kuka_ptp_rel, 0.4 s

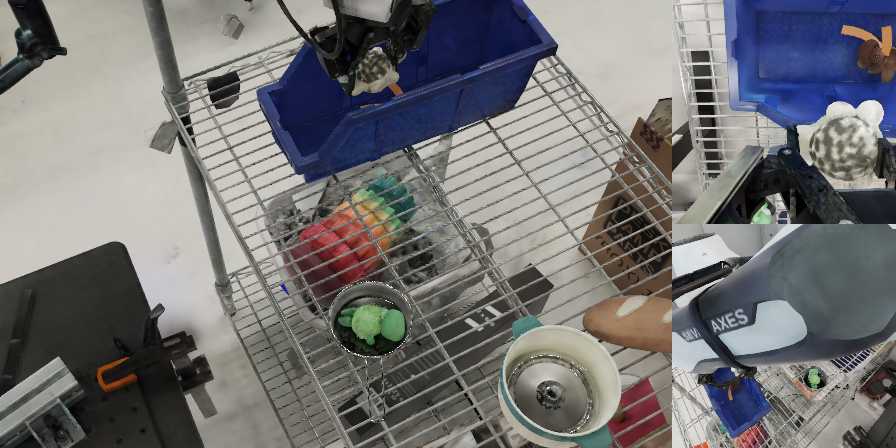R joints 38 45 -16 -80 15 121 104, 650 326 178, -3 2 -100, 100 7 -3, 50. Camera 365 -259 904, 20 49 -85, 92 -39 0

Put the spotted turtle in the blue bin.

PTP_REL {A1 1.44, A2 1.45, A3 0.49, A4 1.96, A5 -0.43, A6 -0.04, A7 1.84}
GRIP(11.1)
